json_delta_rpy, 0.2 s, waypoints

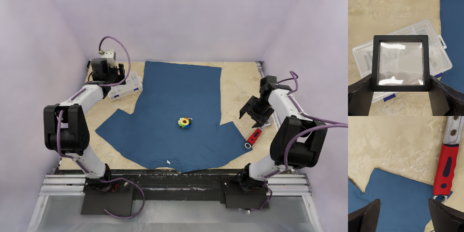R 281 -354 94, 13 -9 -99, -68 -73 -3, 66. L 503 305 153, 86 1 -52, 2 -100 2, 69. Camera -110 11 855, 48 0 -88, 0 -100 0

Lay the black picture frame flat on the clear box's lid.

{"right": {"position": {"x": 0.6, "y": -44.4, "z": -7.8}, "rotation": {"roll": -2.8, "pitch": -1.1, "yaw": 1.0}}, "left": {"rotation": {"roll": 0.1, "pitch": 0.1, "yaw": -0.1}, "grip": 0.32}}
